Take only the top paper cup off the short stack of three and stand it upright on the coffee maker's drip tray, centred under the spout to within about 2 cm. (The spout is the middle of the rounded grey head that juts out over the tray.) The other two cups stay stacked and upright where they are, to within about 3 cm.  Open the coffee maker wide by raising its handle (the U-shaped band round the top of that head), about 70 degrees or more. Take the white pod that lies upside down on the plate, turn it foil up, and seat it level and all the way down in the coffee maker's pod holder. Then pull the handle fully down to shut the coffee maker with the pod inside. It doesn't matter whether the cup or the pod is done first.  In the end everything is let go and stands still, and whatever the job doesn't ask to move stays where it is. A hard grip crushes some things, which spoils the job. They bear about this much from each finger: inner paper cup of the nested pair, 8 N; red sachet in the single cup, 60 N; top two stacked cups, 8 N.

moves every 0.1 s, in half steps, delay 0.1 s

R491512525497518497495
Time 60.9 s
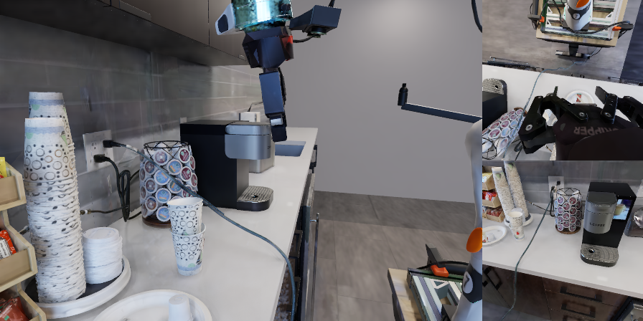C512 R517518376519598508486511402089e622438352

R483524552496536493495
R471536577492558488500
R458540589486570485500
R448540591482578484500
R444538586481582482500
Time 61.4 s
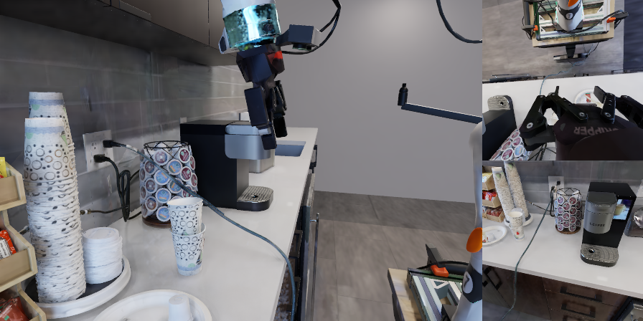C512 R516523387524597500461510408083e614437355

R445536579478582482500
R449532571478582482500
R451528568475582482500
R452526565475582482500
R453524567474582484500
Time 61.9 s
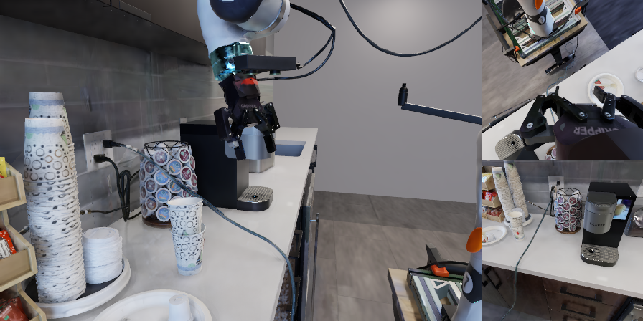C512 R509532402526593475422505438083e595438365

R454524568474580484500
R456522570473580487500
R456520572472580488500
R457516574471580489500
R460514577471580492500
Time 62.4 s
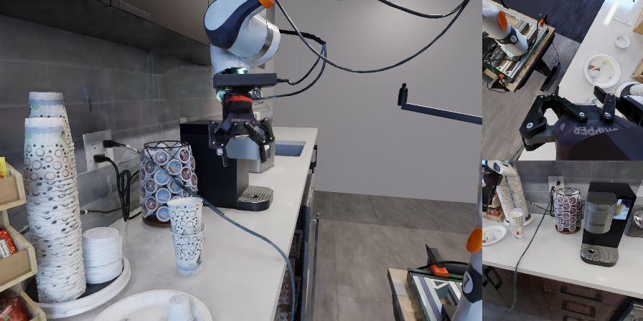C512 R502539415512586451401504483083e583442376

R460514580472580494500
R461514581472580494500
R458518587473580495500
R454522591476582498500
R451528591479578501500
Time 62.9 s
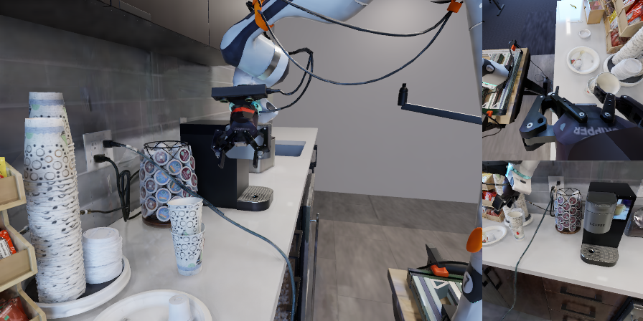C512 R497544429485577438406508532083e578447386

R449532589480576502500
R449540568482568501500
R448546547483562502500
R461534523487542501500
R477518508492526500500
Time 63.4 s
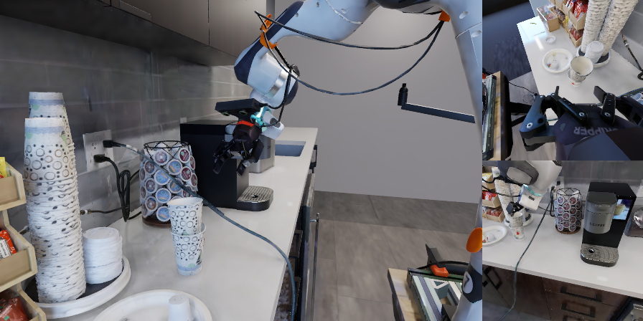C512 R489552443457570442427512568083e575451392

R487500501496514498500
R489490500497510500500
R490488498497508500500
R492488497499506501500
R494490497
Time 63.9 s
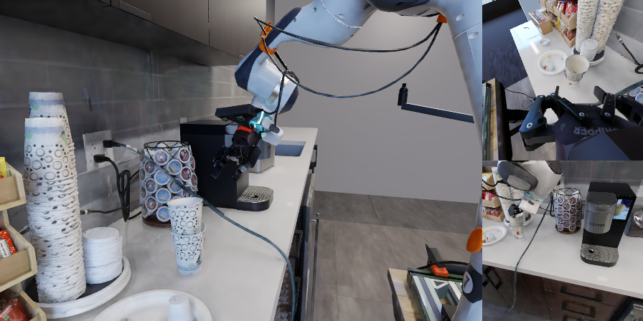C512 R487555444454569444432514572083e574451392

R497490497
R500494497
R503496497
hold
hold
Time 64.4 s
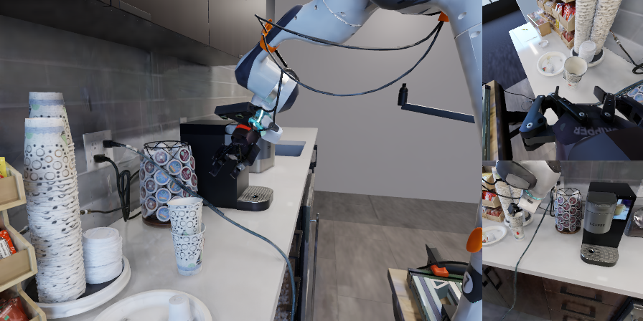C512 R486553444453568445433513573083e575451392

hold
hold
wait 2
R480518491
R461536479497500500500
R444552470
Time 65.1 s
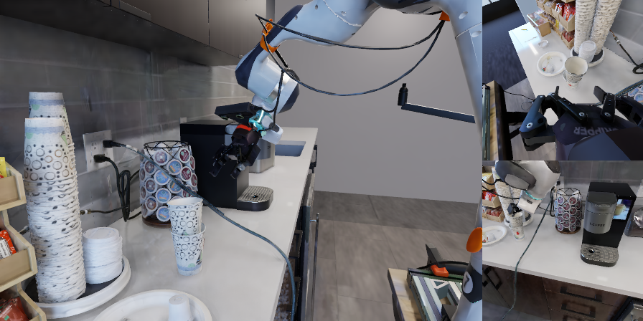C512 R486554443452568445434513574083e575451391

R436564467496500498500
R440560469
R444550470
R450534473
R451522475
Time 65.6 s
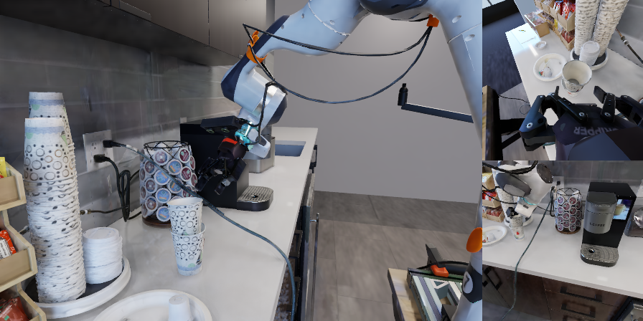C512 R476562435452567444434514574083e570453392

R464514485
R476510495
R486508505
R491508511
R493508510
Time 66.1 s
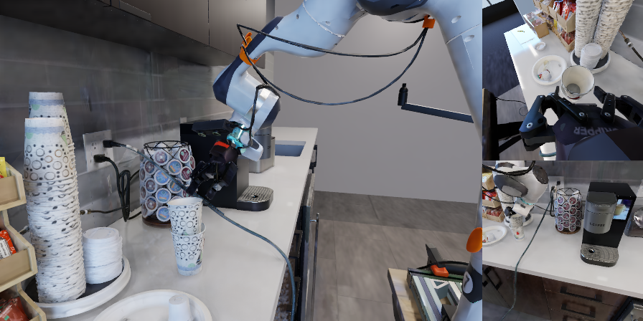C512 R472563432452568444434515574083e568454391

R493506510
R494504508
R497500506
hold
R500496497
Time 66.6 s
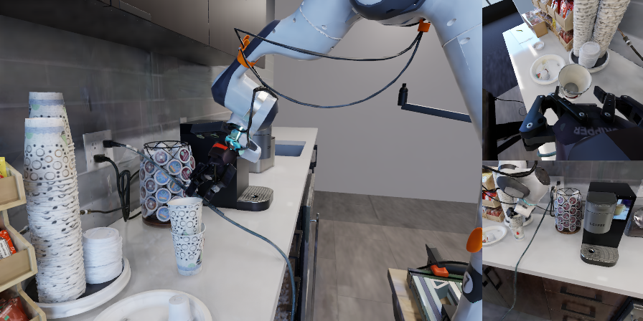C512 R471565433452568444434515574083e567455392

R502496496
R503496494
R503496494
R503496494
R503498497
hold
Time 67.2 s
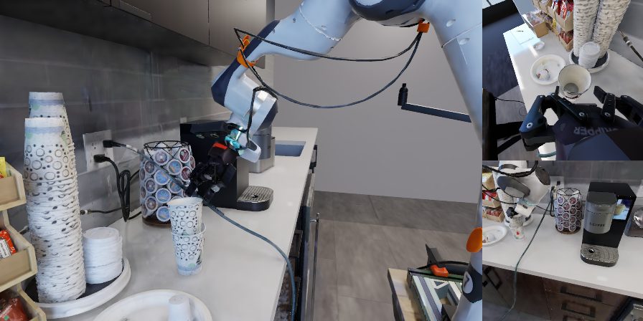C512 R471564433452568444434515574083e567455392

hold
R499498496
R495498491
R490498490
R489498488
R488498490
R487500493
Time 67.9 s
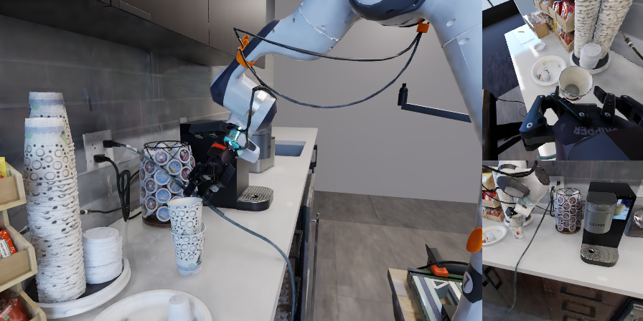C512 R470564432453567443433516573083e567455392

R487500493
R486500491
R485502493
R483502491
R483502491
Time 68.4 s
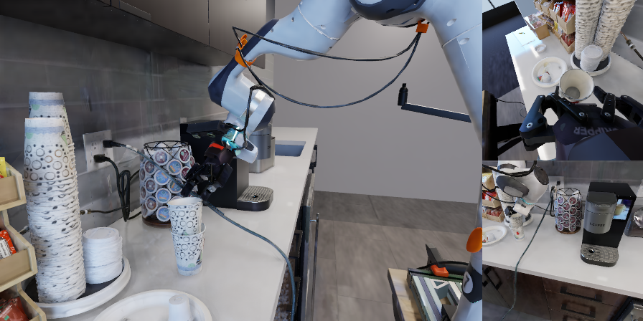C512 R468564430453566442433516573083e566455392

R482504492
R486504497
R489506500
R491506503
R493508504
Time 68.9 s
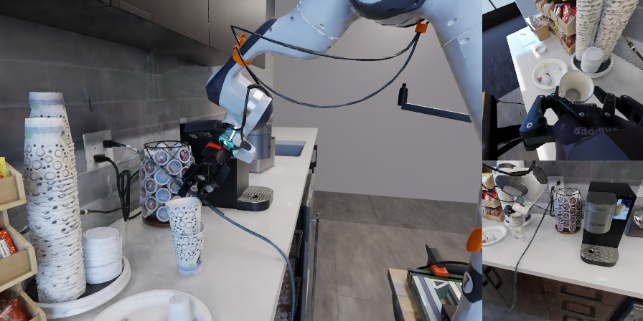C512 R467563428453566442433516572083e566455391

R494506503
R497506500
R500506500
R503508500
R506510500
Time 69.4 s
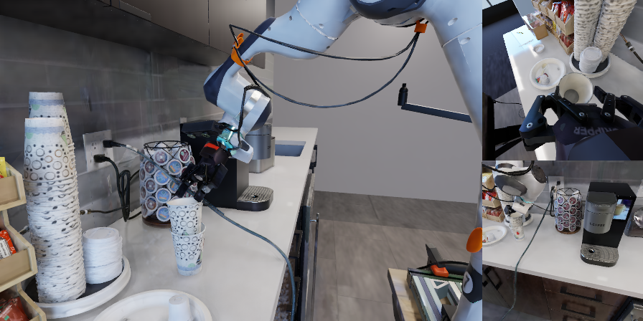C512 R465564429453567443434515573083e566455391

R506510500
R507512499
R507514499
R507516499
R507518499
R507518499
R507518499
R508518500
R507518502
R507516502
R506516500
R506516500
R506516500
R506516500
R506516500
R506516500
R506514500
R506514500
R506514500
R506514500
R504494504
R501472507
R500450508
R500430511
R500432508
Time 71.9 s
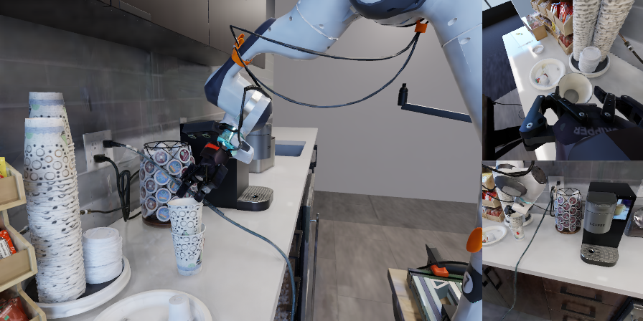C512 R465563429451567444435515574084e566455391

R503442503
R507456496
R509466495
R511472495497496497500
R509474497
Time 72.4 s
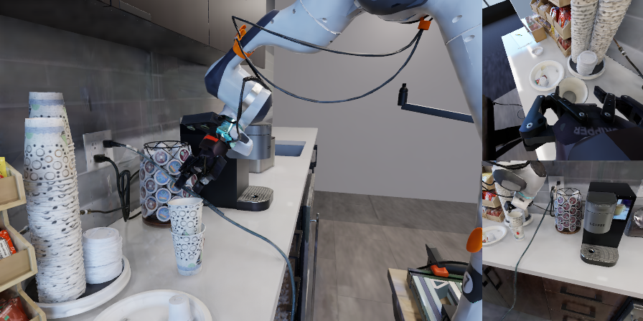C512 R465558430451567445435514574084e567454390

R504480499
R501488499
R501496499
hold
R500504500
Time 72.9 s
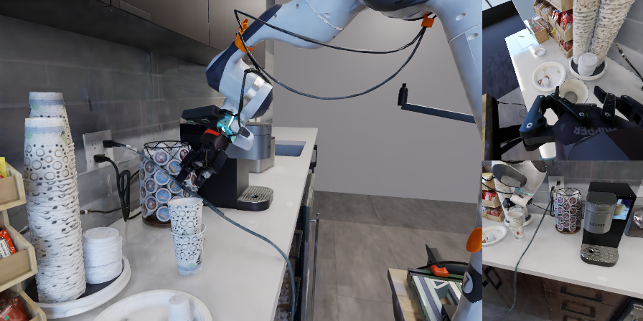C512 R465555430452567444434515574084e568453389

R500504500
R500504500
R500504500
R500504500
R500504500
R500504500
R500504500
R515520510
R529536522499498501500
R539546529
R544552532498494504500
R525544515500494506500
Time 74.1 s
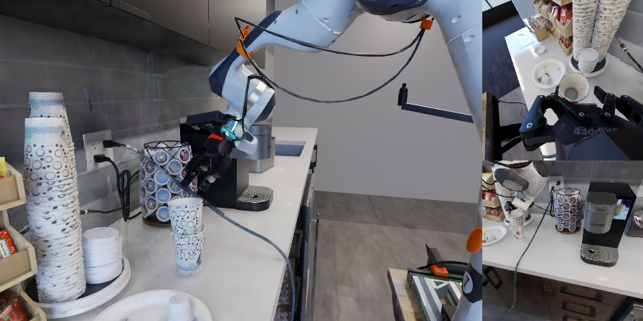C512 R469559432453567443434516574084e568454391

R503532497500496506500
R492516488500496506500
R486504488501498507500
R487498493501498507500
R489496497501500507500
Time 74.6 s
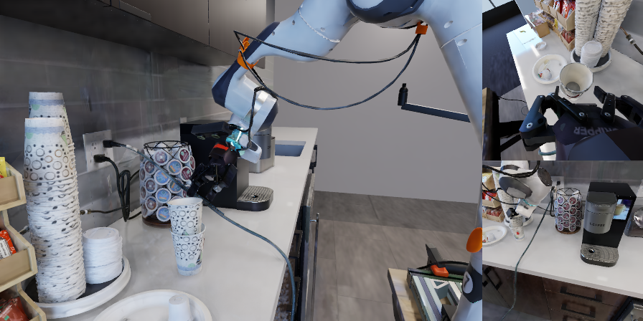C512 R472565433454567442433517572084e566456393

R490496498501500507500
R490496498501500507500
R490496498501500507500
R493498498
hold
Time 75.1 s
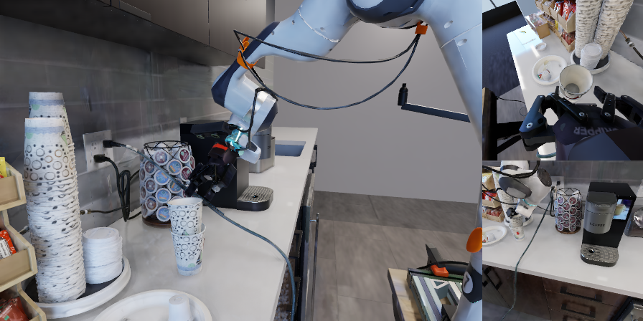C512 R471564432453566441432515572084e566456393

hold
R500502503
hold
hold
hold
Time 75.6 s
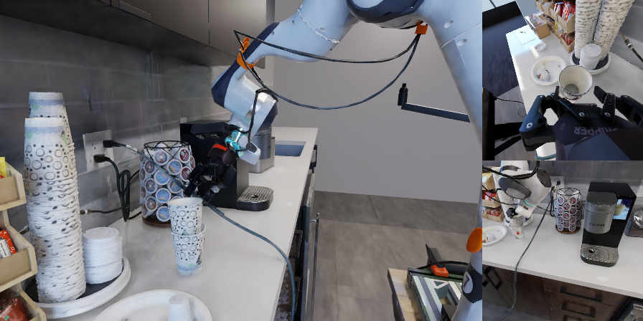C512 R470565432452566442432514572084e566456393

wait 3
R497500497
R494500494
R492500491
R489500488
R489500488
R488498487
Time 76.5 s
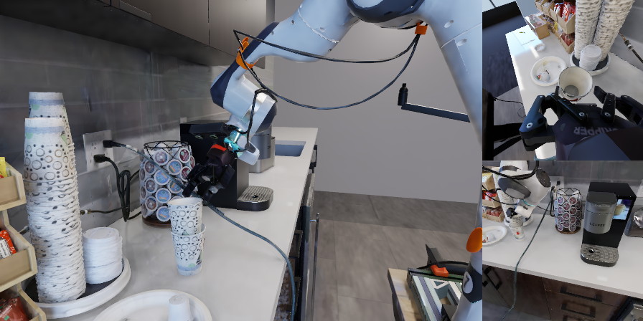C512 R469565431452566442432514572084e566456393

R488498487
R486500488
R486500488
R486500488
R490500490
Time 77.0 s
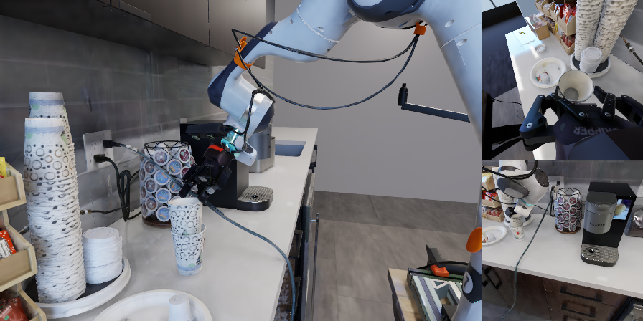C512 R467564430452565442432513572084e566456392

R493500493
R496500496
hold
hold
hold
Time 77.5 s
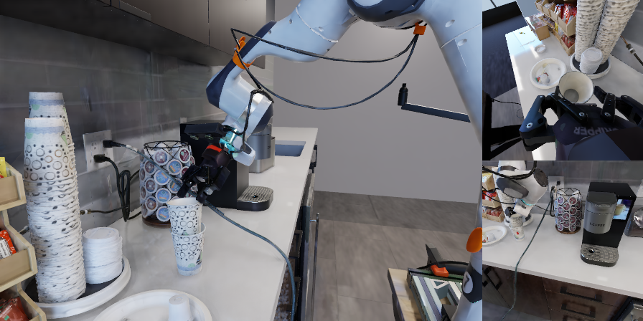C512 R466564429451565442431513572084e566456392

R499502499
R500504500
R503506500
R503508500
R504510502
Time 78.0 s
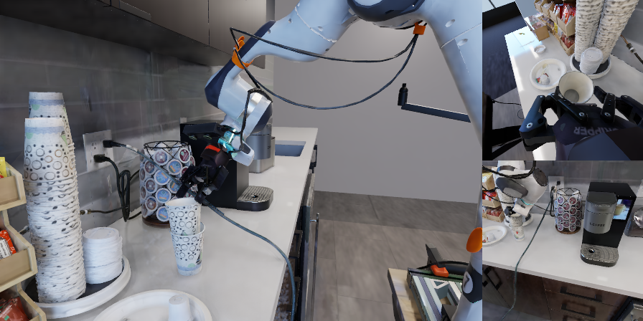C512 R466565428452565442432514572084e565456392

R504512502
R504514502
R503516500
R503516500
R503516500
R504516502
R504516502
R504516502
R503514500
R503514500
R500512500
R500512500
R500512500
R500512500
R500512500
R500512500
R500512500
R500512500
R500512500
R500512500
R500490503
R498468507
R498446510
R495426513
R497428511
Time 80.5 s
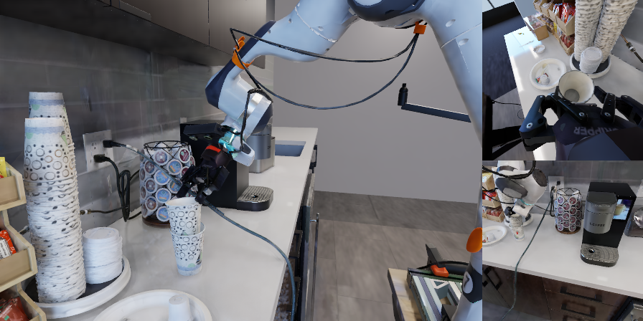C512 R466564429451566443433514573084e565456391

R500436508
R504450502
R506460500497496497500
R507466499496496496500
R507466499497496497500
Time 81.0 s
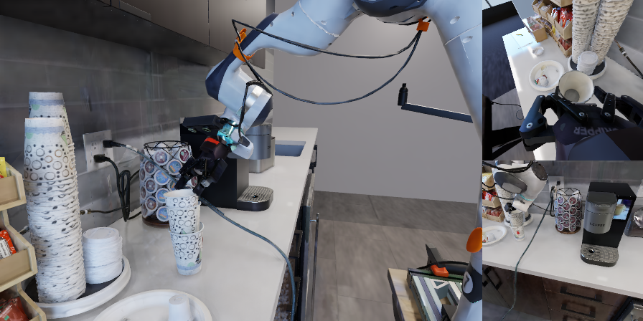C512 R465560430450566444433513574084e567455390

R504468502
R504476502
R503486500
hold
R501504501
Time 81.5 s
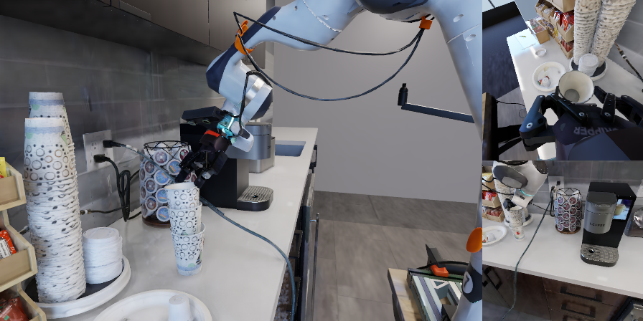C512 R465555430452566442433514572084e568454390

R501506501
R500506500
R500506500
R499506499
R499506499
R499506499
R499504499
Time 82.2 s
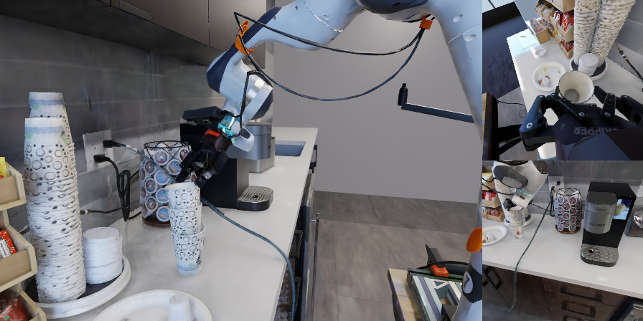C512 R466555430452566442433514573084e568454390

hold
hold
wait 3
R496462507
R494426511
R493390515
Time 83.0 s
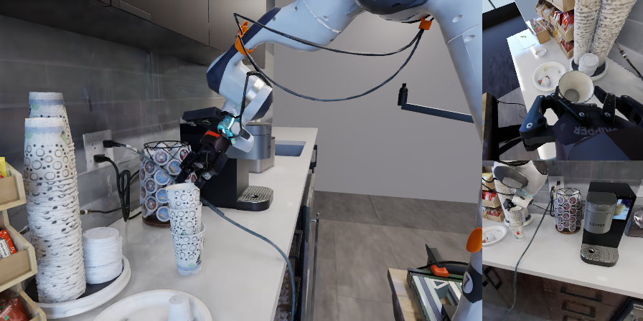C512 R465555430452566442432514572084e568453390

R495368518
R525374535499506499500
R552390550499512499500
R593438575500518500500
R622476594500524500500
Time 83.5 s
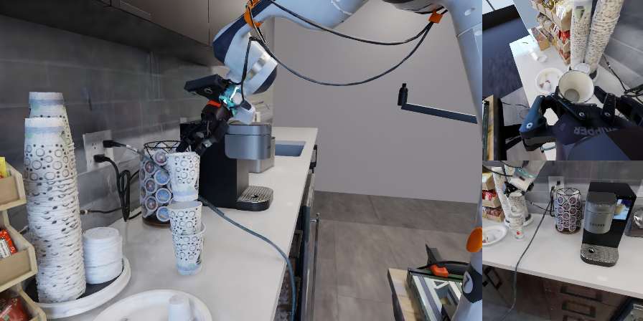C512 R467535437449565444434512574084e574450388

R639514600500528500500
R643538599500528503500
R636552597503530506500
R625556597503532509500
R610562602505534511500
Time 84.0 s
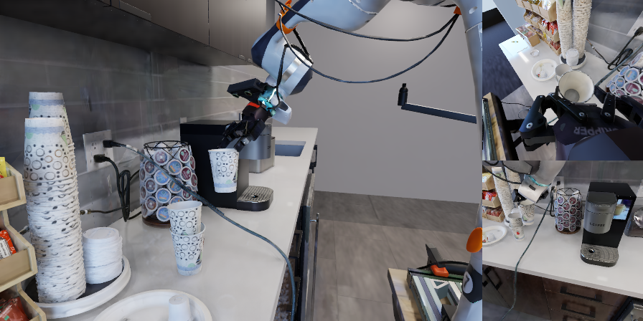C512 R492539458441566454448512584084e581448391

R603566609505536511500
R600572615505536511500
R599576619507536510500
R610566616507536510500
R621554611507536510500
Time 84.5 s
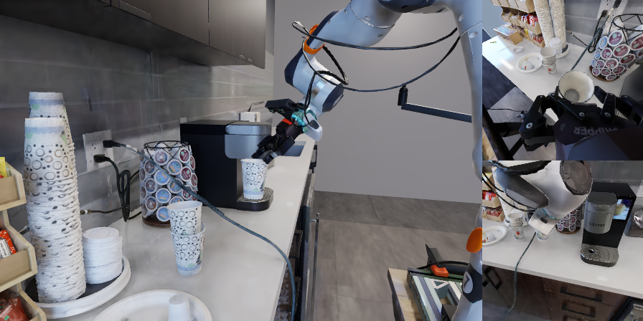C512 R514551479429563469467508594084e585450397

R634534604507534510500
R644516597507534510500
R642506597507532510500
R635502598505528511500
R603512603505524511500
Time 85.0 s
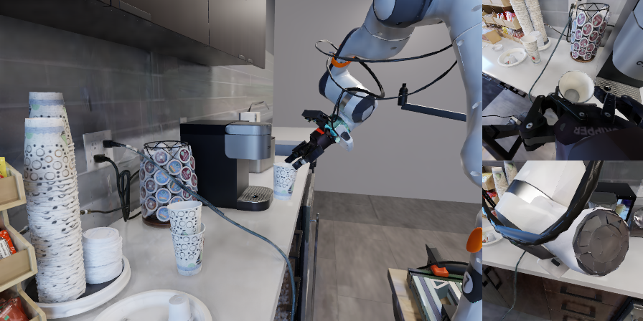C512 R539558496422561486486504599084e590453404

R575524611504518510500
R536524584503510506500
R508520555
R492512532
R490500521
